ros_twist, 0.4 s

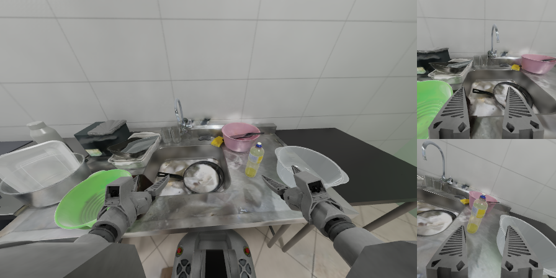R 226 -268 323, 94 -2 -34, 10 -94 33, 119. L 216 267 305, 93 1 -37, 2 -100 1, 119. Base. Camera -110 25 718, 84 0 -55, 0 -100 -1

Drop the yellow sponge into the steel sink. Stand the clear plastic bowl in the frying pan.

right_twist: {linear: {x: 0.000, y: 0.000, z: 0.000}, angular: {x: 0.00, y: 0.00, z: 0.00}}
right_gripper: {position: 0.119}
left_twist: {linear: {x: 0.000, y: 0.000, z: 0.000}, angular: {x: 0.00, y: 0.00, z: 0.00}}
left_gripper: {position: 0.119}
cmd_vel: {linear: {x: 0.024, y: 0.003}, angular: {z: -0.001}}
